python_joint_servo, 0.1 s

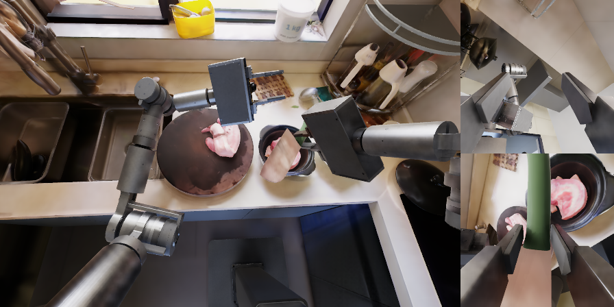R joints -15 89 24 -110 -129 -107 -34, 463 -35 236, 46 23 -86, -67 -54 -50, 27. L joints -127 -98 102 -68 -103 73 -51, 580 23 295, -2 -96 27, 64 20 74, 51. Camera 249 172 654, 40 -6 -92, -4 -100 5
right.servo_j([-0.265, 1.551, 0.413, -1.928, -2.245, -1.867, -0.598])
right.gripper.move(0.027)
left.servo_j([-2.221, -1.705, 1.779, -1.182, -1.806, 1.278, -0.892])
left.gripper.move(0.051)

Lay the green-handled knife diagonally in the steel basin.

right.servo_j([-0.240, 1.548, 0.465, -1.872, -2.416, -1.754, -0.509])
right.gripper.move(0.016)
left.gripper.move(0.050)
